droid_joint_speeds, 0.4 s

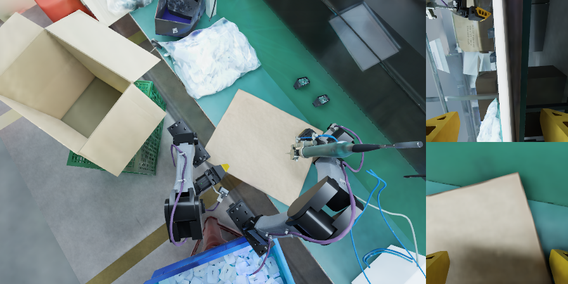R joints 12 112 62 -10 -7 4, 426 -98 19, 46 23 -86, 22 -97 -14, 75. L joints -121 147 50 -78 -62 -84, 63 32 10, 100 -5 -4, -4 1 -100, 59. Camera -19 10 857, 12 16 -98, 80 -59 0

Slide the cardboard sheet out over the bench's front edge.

[-0.10, -0.03, 0.08, -0.12, -0.04, -0.09, 0.20, 0.00, 0.00, 0.00, 0.00, 0.00, 0.00, 0.36]
